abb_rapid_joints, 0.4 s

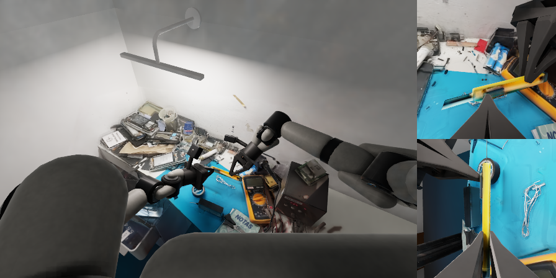R joints -33 23 -44 -80 15 58 -68, 456 -25 108, -34 62 -71, 69 -35 -63, 7. L joints 4 48 -30 -112 37 13 -20, 466 52 103, 49 -76 -42, -71 -63 31, 0. Torso joints 720. Base. Camera 65 61 680, 70 0 -71, 1 -100 0
T_ROB_R: MoveAbsJ [-32.6,23.5,-44.0,-80.0,15.2,58.3,-67.8], vmax, fine, tool0;
T_ROB_R: g_MoveTo 6.9;
T_ROB_L: MoveAbsJ [4.2,48.0,-29.8,-112.3,37.2,13.4,-20.2], vmax, fine, tool0;
T_ROB_L: g_MoveTo 0.0;
Set_torso [720.0];
Set_base [0.0,0.0,0.0];

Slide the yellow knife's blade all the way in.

T_ROB_R: MoveAbsJ [-32.6,23.1,-44.2,-80.3,15.6,58.0,-68.7], vmax, fine, tool0;
T_ROB_R: g_MoveTo 0.0;
T_ROB_L: MoveAbsJ [4.4,47.1,-31.4,-113.5,35.9,14.1,-17.8], vmax, fine, tool0;
